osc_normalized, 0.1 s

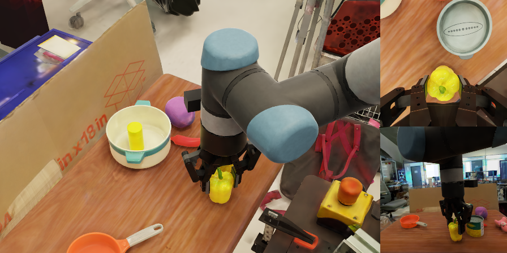R 450 -97 47, 0 0 -100, -67 -74 0, 43. Camera 205 379 730, 38 -59 -72, -84 -54 0

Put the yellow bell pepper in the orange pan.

[-0.001, -0.001, 0.035, 0.000, 0.000, 0.000, 0.92]
